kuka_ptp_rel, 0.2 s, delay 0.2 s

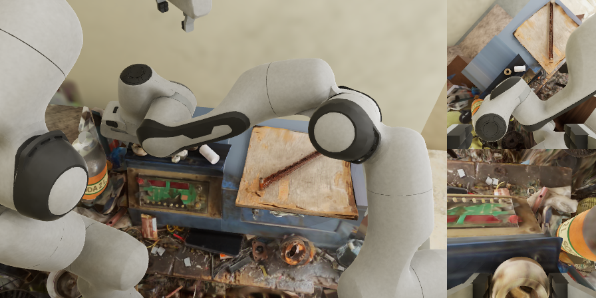R joints 20 37 51 -93 -39 125 -51, 353 309 299, 15 15 -98, 1 99 16, 48. L joints -16 -24 -5 -89 -2 64 70, 313 168 717, 0 0 -100, -73 -68 0, 78. Camera -385 -14 1090, 69 9 -72, 13 -99 0

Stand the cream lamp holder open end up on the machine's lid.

R: PTP_REL {A1 0.24, A2 0.16, A3 -0.08, A4 0.37, A5 -0.05, A6 -0.57, A7 -0.08}
R: GRIP(64.9)
L: GRIP(78.0)
